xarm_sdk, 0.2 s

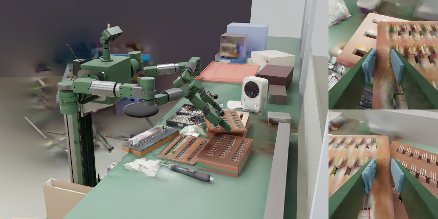R 673 32 114, 72 26 -65, 34 -94 0, 28. L 576 288 112, 66 25 -71, 35 -94 -1, 29. Camera 954 -1671 832, -33 88 -34, 94 35 0
right.set_servo_cartesian([673.3, 32.3, 113.6, 179.7, -49.6, 20.3])
right.set_gripper_position(281)
left.set_servo_cartesian([576.3, 287.5, 112.0, -178.9, -44.8, 19.6])
left.set_gripper_position(282)

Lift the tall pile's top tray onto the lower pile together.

right.set_servo_cartesian([674.6, 18.4, 114.5, 179.9, -49.7, 18.6])
right.set_gripper_position(0)
left.set_servo_cartesian([583.3, 276.4, 112.3, -178.9, -44.8, 18.1])
left.set_gripper_position(0)
